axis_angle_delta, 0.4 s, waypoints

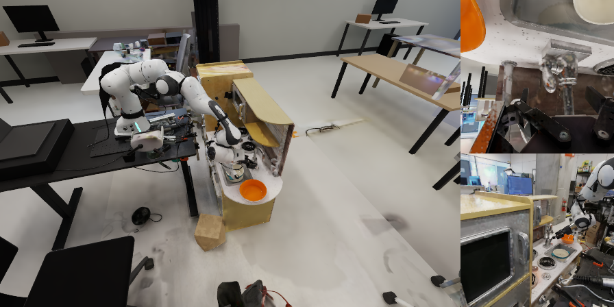R 689 -371 95, 77 25 -59, -33 94 -3, 87. Camera 339 -1246 999, 17 72 -67, 97 -23 0

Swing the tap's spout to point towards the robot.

position: 1.0 -3.9 6.9; rotation: 0.18 -0.13 -0.98 12.7; gripper: 4.4
